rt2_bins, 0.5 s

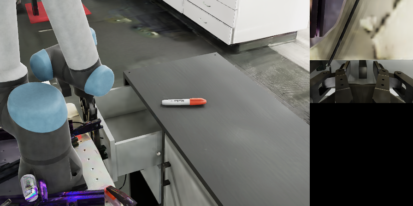R 159 239 310, -3 1 -100, 2 100 1, 42. Camera -57 -726 1023, 35 76 -56, 91 -42 0

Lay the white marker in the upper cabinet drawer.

0 131 129 165 128 128 128 129
